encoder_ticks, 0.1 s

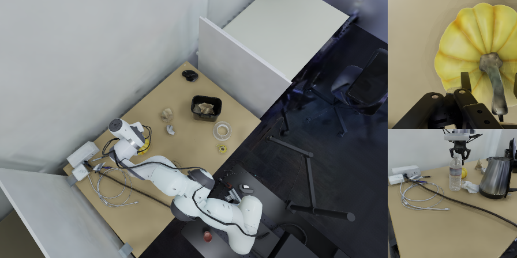R joints 20 45 -20 -72 14 114 60, 738 68 98, -3 -1 -100, 88 48 -3, 45. Camera 273 49 1300, 21 -22 -95, -75 -66 -1
2270,2561,1815,1227,2211,3345,2727,45

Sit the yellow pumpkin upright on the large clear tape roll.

2263,2567,1822,1225,2218,3366,2705,46
